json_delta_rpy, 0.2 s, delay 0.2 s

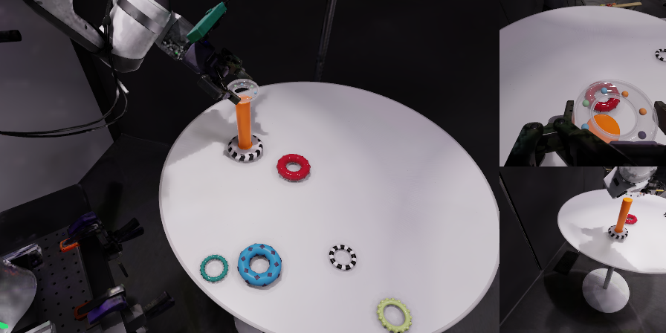R 651 119 223, 55 -62 -56, -76 -65 -2, 84. Camera 317 -470 691, 34 58 -74, 86 -51 0

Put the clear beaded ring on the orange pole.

{"arm": {"position": {"x": 0.5, "y": 2.6, "z": -0.3}, "grip": 0.51}}
